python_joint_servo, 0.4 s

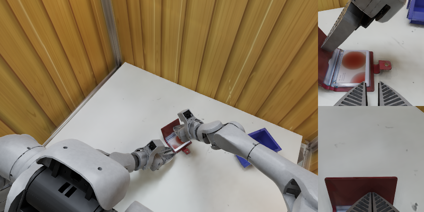R joints 21 -51 -99 -114 72 -36 -4, 486 38 56, 28 55 -79, 90 -44 2, 0. L joints 80 25 28 -144 -20 55 21, 372 -2 41, 69 -34 -64, -43 -90 2, 18. Camera -6 -150 974, 50 29 -81, 50 -87 0
right.servo_j([0.372, -0.884, -1.728, -1.992, 1.252, -0.627, -0.076])
right.gripper.move(0.000)
left.servo_j([1.393, 0.429, 0.497, -2.515, -0.342, 0.953, 0.368])
left.gripper.move(0.018)

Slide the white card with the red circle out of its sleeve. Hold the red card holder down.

right.servo_j([0.348, -0.941, -1.747, -2.047, 1.227, -0.602, -0.087])
left.servo_j([1.320, 0.375, 0.555, -2.448, -0.317, 0.968, 0.396])
left.gripper.move(0.002)
